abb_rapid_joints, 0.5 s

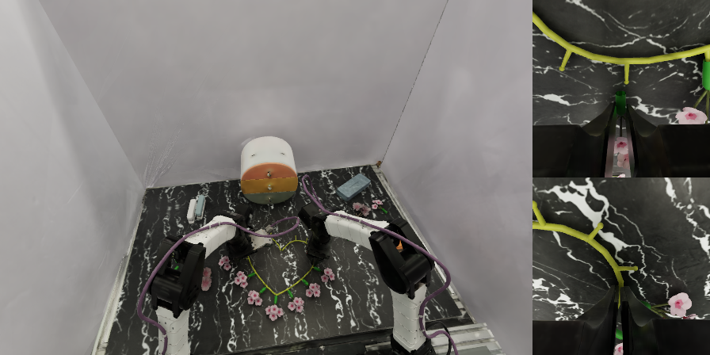R joints 27 115 77 -47 6 56, 319 -129 17, 13 -6 -99, -47 -88 0, 5. L joints -25 117 82 -50 5 51, 347 154 24, 5 -12 -99, -97 -23 -2, 9. Camera -93 58 892, 69 -4 -72, -8 -100 -3
T_ROB_R: MoveAbsJ [26.8,115.1,77.3,-47.3,5.9,55.6], vmax, fine, tool0;
T_ROB_R: g_MoveTo 4.6;
T_ROB_L: MoveAbsJ [-24.7,117.0,82.1,-49.6,4.8,50.8], vmax, fine, tool0;
T_ROB_L: g_MoveTo 9.0;

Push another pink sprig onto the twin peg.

T_ROB_R: g_MoveTo 0.0;
T_ROB_L: MoveAbsJ [-24.9,116.8,82.1,-49.5,6.7,50.7], vmax, fine, tool0;
T_ROB_L: g_MoveTo 0.0;
